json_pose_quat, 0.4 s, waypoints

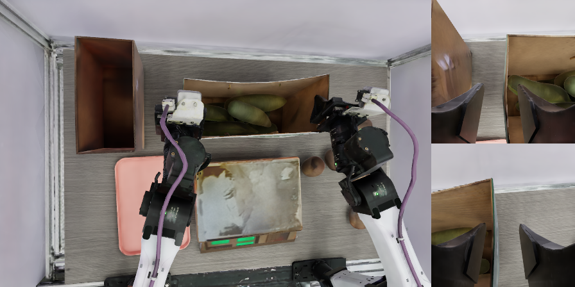R 556 -181 252, 91 -11 -41, -10 -99 3, 43. L 531 186 253, 89 -3 -45, -4 -100 0, 45. Camera 455 204 852, -1 -17 -99, 0 -99 17
{"right": {"position": [0.556, -0.181, 0.252], "rotation": [0.041, 0.838, -0.035, 0.543], "gripper": 0.043}, "left": {"position": [0.531, 0.186, 0.253], "rotation": [0.009, 0.852, -0.018, 0.523], "gripper": 0.045}}

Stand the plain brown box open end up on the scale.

{"right": {"position": [0.528, -0.181, 0.333], "rotation": [0.025, 0.831, -0.029, 0.555], "gripper": 0.045}, "left": {"position": [0.518, 0.197, 0.323], "rotation": [0.018, 0.846, -0.027, 0.532]}}
